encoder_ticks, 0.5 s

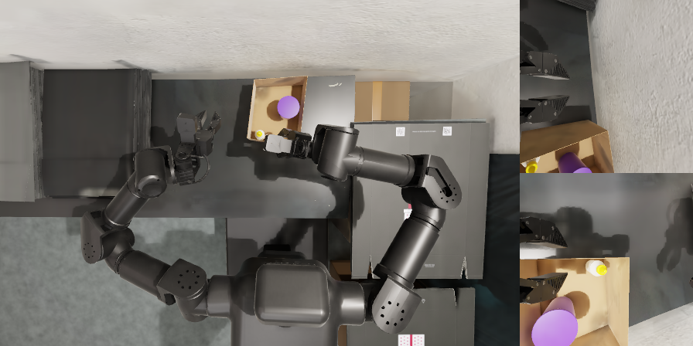R joints -81 -34 77 -112 -77 77 8, 402 0 135, 6 34 -94, 99 -17 1, 43. L joints -38 68 -30 -124 124 49 65, 489 237 202, 61 -7 -79, -12 -99 0, 28. Camera 374 39 1149, -8 3 -100, 0 -100 -3
1121,1656,2929,769,1167,2919,2138,43,1615,2817,1711,635,3456,2603,2787,28

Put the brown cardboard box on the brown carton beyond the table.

1105,1669,2988,792,1160,2868,2125,12,1615,2817,1711,635,3456,2603,2787,30
